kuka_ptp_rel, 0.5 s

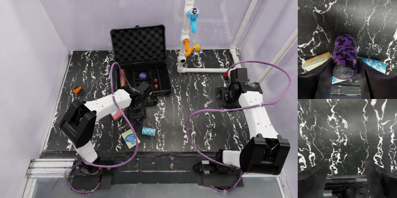R joints -5 73 62 -60 -1 0, 243 -325 141, 33 -3 -94, -9 -100 0, 61. L joints -42 98 69 -53 -8 -49, 229 92 61, 19 1 -98, 12 -99 2, 39. Camera -177 18 954, 51 2 -86, 0 -100 -2

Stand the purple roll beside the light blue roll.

R: GRIP(62.0)
L: PTP_REL {A1 -0.10, A2 0.18, A3 0.28, A4 -0.27, A5 -0.15, A6 -0.08}
L: GRIP(0.0)
